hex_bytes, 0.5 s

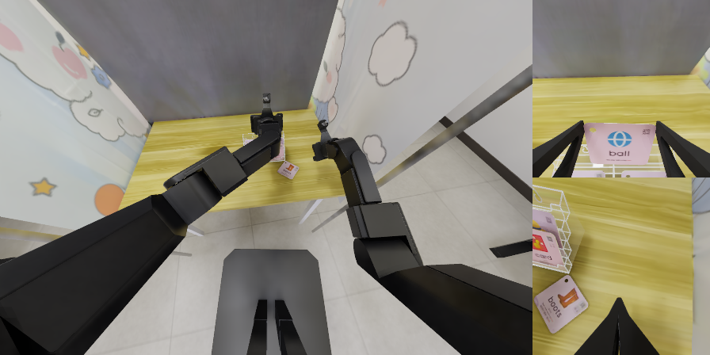R 207 496 424, -20 77 61, 95 -1 32, 0. L -5 422 532, -8 41 91, 100 0 9, 78. Base. Camera 596, 0 86 50, 100 1 0

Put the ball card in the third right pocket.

800800800800800800FFF79592A7F58097FC7F8402800800800
